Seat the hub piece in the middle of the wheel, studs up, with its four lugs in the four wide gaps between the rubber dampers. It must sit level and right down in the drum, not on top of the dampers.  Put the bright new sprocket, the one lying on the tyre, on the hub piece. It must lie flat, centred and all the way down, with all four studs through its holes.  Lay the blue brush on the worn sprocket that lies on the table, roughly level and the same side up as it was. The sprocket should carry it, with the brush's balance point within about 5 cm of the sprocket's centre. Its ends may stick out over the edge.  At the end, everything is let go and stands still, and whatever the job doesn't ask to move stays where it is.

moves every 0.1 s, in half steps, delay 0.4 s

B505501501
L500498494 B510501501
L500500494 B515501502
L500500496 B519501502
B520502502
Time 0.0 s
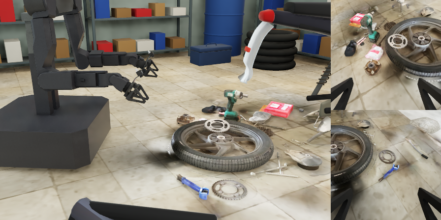C520 R474624623582554482489483402099e357601630 L485625764585553504495515401099e368601777

B520502503
B520502503
B520502503
B521502503
B521502503
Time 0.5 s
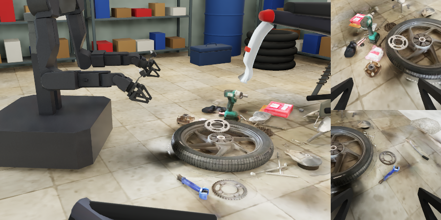C520 R479624624582554482490483402099e362601630 L490625764585553504495515401099e372601777

B521502502
B521502502
B520503503
B520503503
B520503503
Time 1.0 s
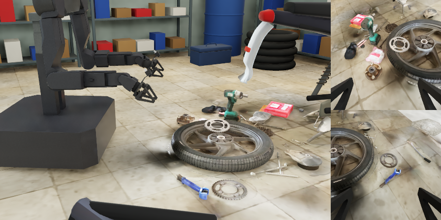C520 R486624625583554483490483402099e368601630 L495625766585553505496515401099e378601777

B520502503
B520502502
B521502502
B521502502
B521502503
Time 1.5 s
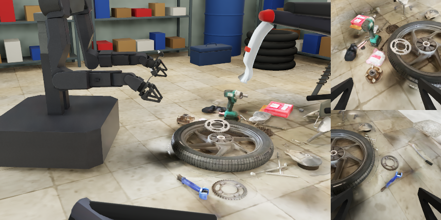C520 R492624626583554483491483402099e375601630 L501625767585553505497515401099e383601778

B521502503
B520502503
B520502503
B520502503
B520502503
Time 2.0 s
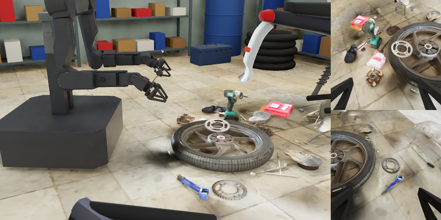C520 R499624627583554484492483402099e381601630 L507625768585553506497515401099e389601778

B520502502
B520502502
B521502503
B521502503
B521502503
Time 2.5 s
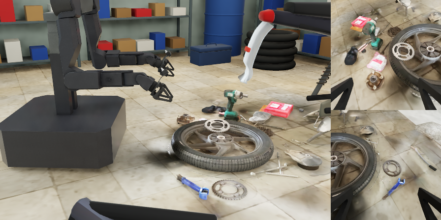C520 R506624628583554484492483402099e388601631 L512625769584553507498515401099e395601778

B521503503
B520503503
B520503502
B520502502
B520502503
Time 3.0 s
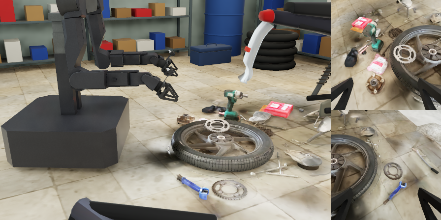C520 R512624629583554485493483402099e395601631 L518625770584553507499515401099e400601778

B520502503
B521502503
B521502502
B521502502
B521502502
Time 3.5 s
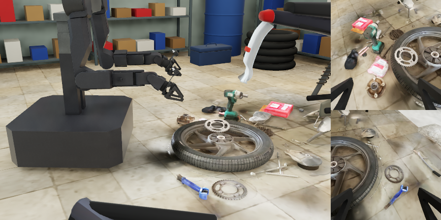C520 R519624630583554486494483402099e401601632 L524625771584553508499515401099e406601779

B520502503
B520502503
B520502503
B520502503
B520502503
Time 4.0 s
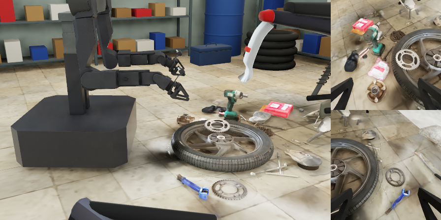C520 R525624631583554486494483402099e408601632 L530625773584553508500515401099e412601779

B520502503
B521502502
B521502502
B521502502
B521502503
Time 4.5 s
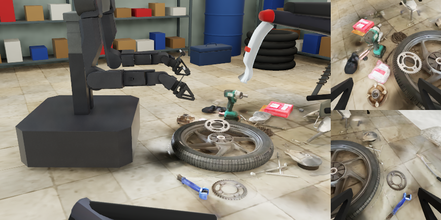C520 R532624633583554487495483402099e414601632 L535625774584553509501515401099e417601780

B520502503
B520502503
B520502503
B515502502
B511502501
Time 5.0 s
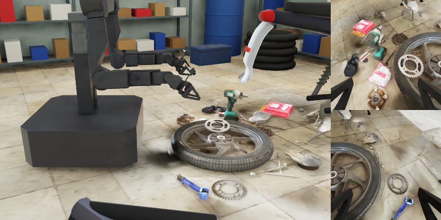C520 R539624634583554487496483402099e421601633 L541625775584553509501515401099e423601780

B506501500
hold
hold
hold
R500514500e500514500 L500512500e500514500
